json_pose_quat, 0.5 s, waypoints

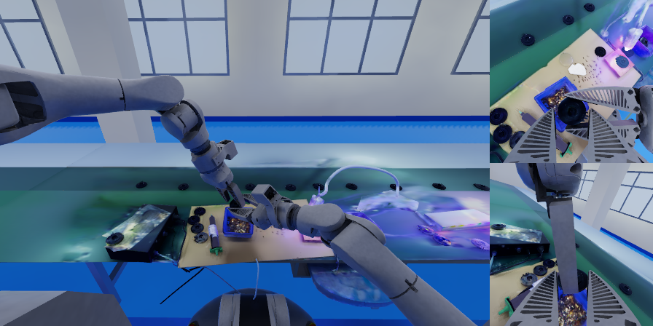R 305 55 153, 66 66 -36, 75 -58 31, 55. L 302 64 169, 21 -33 -92, -64 -76 12, 61. Base. Camera -243 25 602, 89 0 -46, 0 -100 0
{"right": {"position": [0.305, 0.055, 0.153], "rotation": [0.125, -0.699, -0.439, -0.551], "gripper": 0.055}, "left": {"position": [0.302, 0.064, 0.169], "rotation": [0.122, 0.925, -0.325, 0.157], "gripper": 0.061}, "base": [0.000, 0.000, 0.000]}

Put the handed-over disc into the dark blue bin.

{"right": {"position": [0.292, -0.025, 0.151], "rotation": [0.116, -0.714, -0.405, -0.559], "gripper": 0.030}, "left": {"position": [0.285, 0.151, 0.185], "rotation": [0.101, 0.922, -0.348, 0.138], "gripper": 0.063}}
